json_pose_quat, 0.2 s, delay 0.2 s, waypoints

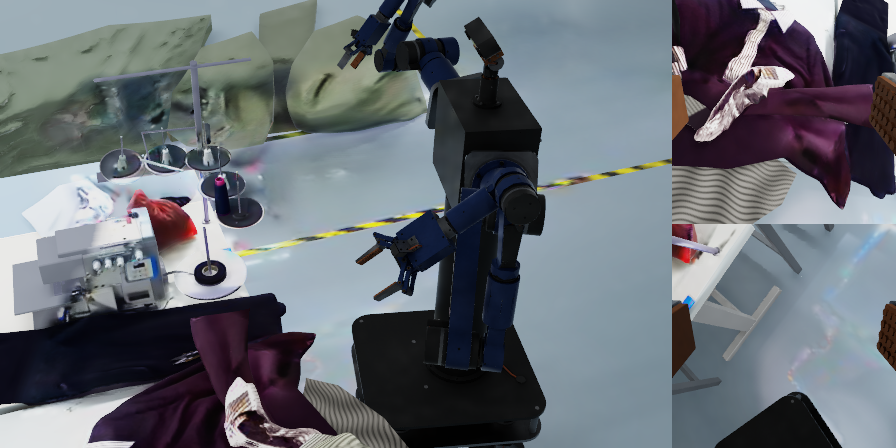R 246 -513 463, 56 -4 -83, -55 -76 -34, 75. L 326 530 471, 78 -1 -62, 30 -87 39, 75. Base. Camera 508 1706 1417, -9 -82 -56, -99 10 0
{"right": {"position": [0.246, -0.513, 0.463], "rotation": [0.083, -0.896, 0.334, -0.281], "gripper": 0.075}, "left": {"position": [0.326, 0.530, 0.471], "rotation": [0.114, 0.872, 0.226, 0.420], "gripper": 0.075}, "base": [0.000, 0.000, 0.000]}

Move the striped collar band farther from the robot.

{"right": {"rotation": [0.084, -0.896, 0.334, -0.281]}, "left": {"position": [0.326, 0.530, 0.470]}, "base": [0.019, 0.000, -0.017]}
